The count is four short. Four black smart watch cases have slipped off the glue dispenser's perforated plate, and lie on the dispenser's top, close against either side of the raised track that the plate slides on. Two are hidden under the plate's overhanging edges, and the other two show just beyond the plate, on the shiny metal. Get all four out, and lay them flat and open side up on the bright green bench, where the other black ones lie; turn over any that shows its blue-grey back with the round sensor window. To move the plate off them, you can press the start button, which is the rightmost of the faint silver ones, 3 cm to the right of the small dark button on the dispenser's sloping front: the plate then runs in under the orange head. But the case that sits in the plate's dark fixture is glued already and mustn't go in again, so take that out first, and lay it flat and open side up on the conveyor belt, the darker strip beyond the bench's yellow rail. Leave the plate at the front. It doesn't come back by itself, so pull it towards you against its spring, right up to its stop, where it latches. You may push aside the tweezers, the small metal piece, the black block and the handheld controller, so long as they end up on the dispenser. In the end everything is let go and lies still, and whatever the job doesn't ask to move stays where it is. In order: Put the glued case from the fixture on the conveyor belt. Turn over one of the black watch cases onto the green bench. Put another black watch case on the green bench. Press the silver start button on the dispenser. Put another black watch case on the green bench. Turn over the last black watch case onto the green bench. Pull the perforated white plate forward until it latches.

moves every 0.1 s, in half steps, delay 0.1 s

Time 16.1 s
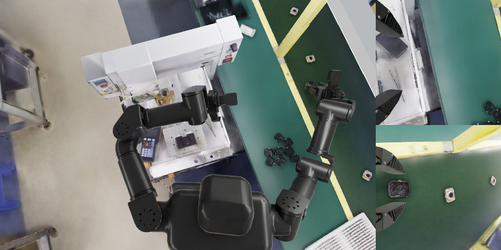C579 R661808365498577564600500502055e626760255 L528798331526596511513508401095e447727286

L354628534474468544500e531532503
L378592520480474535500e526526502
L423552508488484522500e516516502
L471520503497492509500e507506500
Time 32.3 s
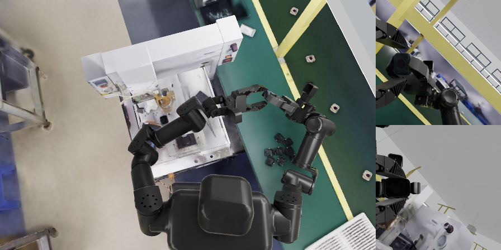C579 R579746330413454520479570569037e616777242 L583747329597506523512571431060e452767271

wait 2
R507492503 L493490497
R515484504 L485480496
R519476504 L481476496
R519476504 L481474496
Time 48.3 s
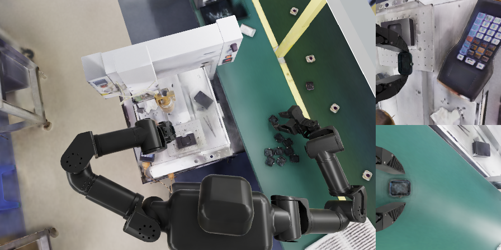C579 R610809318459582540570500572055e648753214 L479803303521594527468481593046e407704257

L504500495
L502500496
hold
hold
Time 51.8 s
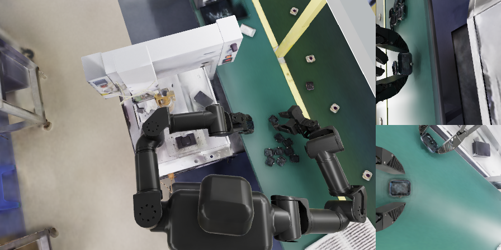C579 R610809318459582540570500572055e648753214 L580811310565576506490500599046e466740286

L503512498
L504512499
L502510499500500500514
L502504499500500500512
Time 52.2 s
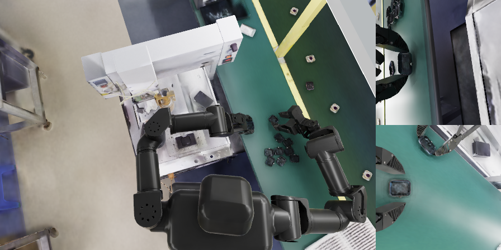C579 R610809318459582540570500572055e648753214 L581813310565576506490500599046e467741286

L500502500500500500510
hold
hold
hold
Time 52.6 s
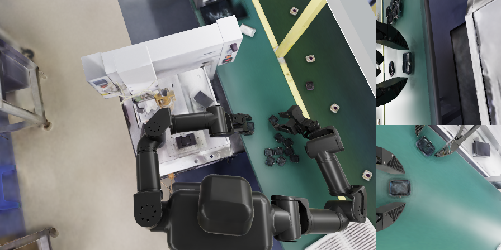C579 R610809318459582540570500572055e648753214 L581813310565576506490500599056e466741286

hold
L494490499
L492478498
L494478502
L494476502
L490474500
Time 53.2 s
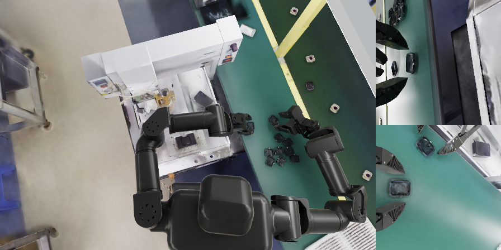C579 R610809318459582540570500572055e648753214 L579810310565576506490501599056e465740286

L494478502
L497490499
hold
hold
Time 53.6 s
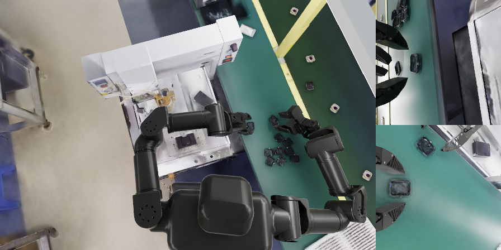C579 R610809318459582540570500572055e648753214 L579807310565576506490500599056e464738287

hold
L492498503498498501500e496498501
L469498511497492502500e478498500
L439500524495484503500e453498498
L408500531493478504500e430498492
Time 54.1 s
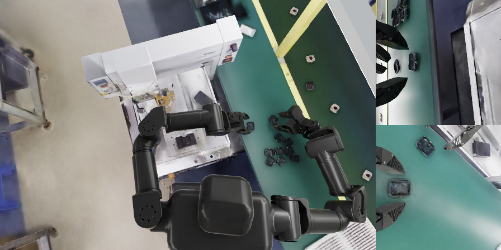C579 R610809318459582540570500572055e648753214 L572808312563577508484503599056e458738286

L382498529493474507500e412496484
L361496524491472508500e398494475
L346494515491470508500e389492464
L334492504491468511500e383488451
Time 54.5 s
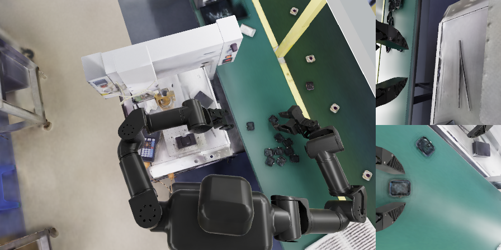C579 R610809318459582540570500572055e648753214 L544807317556581516463507593056e439736281

L327490487492468513500e385484440
L326484475493470514500e387480429
L331484460494474516500e396478421
L343480449494476516500e407476413
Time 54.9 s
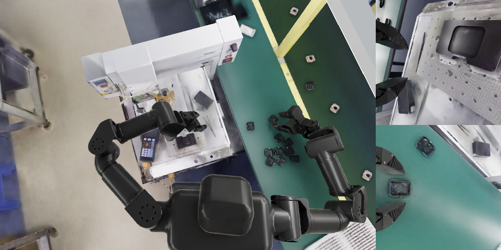C579 R610809318459582540570500572055e648753214 L507805313542588522442507581056e416733267

L355480439494478516500e419476412
L372480439496482515500e433476415
L394482439497486514500e447476422
L417484445497490514500e461480435
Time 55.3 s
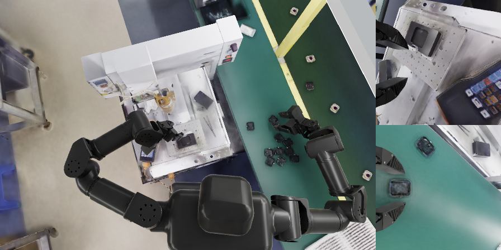C579 R610809318459582540570500572055e648753214 L480801300529593524431503572056e402728251

L440488458497494509500e475486452
L465490477501496504500e484490470
L488496489e493496486
L499500496
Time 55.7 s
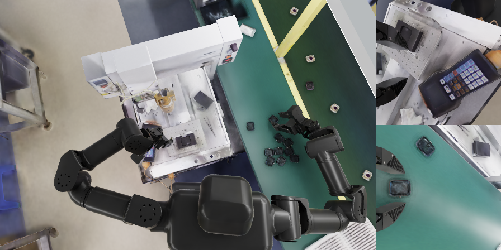C579 R610809318459582540570500572055e648753214 L471799295523594524428500570056e397726243

hold
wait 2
R493500500500496500500e499498503
R467500498502488499500e501498509
R433500494506476494500e500498514
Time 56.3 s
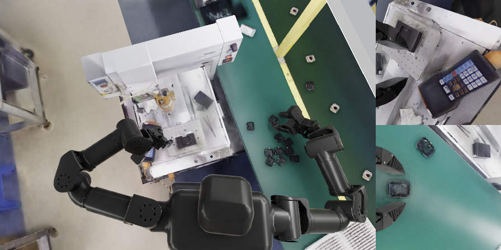C579 R607809318458582538567500574055e648752215 L471799294523594524428500570056e397726242

R401500485509464492500e501496519
R376500470510454493500e501494523
R362502453510448493500e501492523
R354502434511444495500e501490526
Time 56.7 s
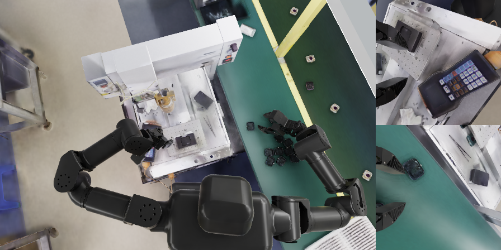C579 R584809313452582531542491590055e648751219 L471799294523594524428500570056e397726242

R355500414512442497500e501488523
R364500399511442498500e503488522
R377498390507444500500e502488521
R394494386506448501500e502488518
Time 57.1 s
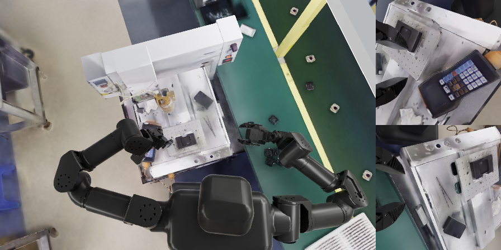C579 R556809293444581516502483598055e649749223 L471799294523594524428500570056e397726242

R414492391507454503500e503486515
R434492402505462504500e504488509
R456494424502474503500e502492506
R474494455501484502500e501496504
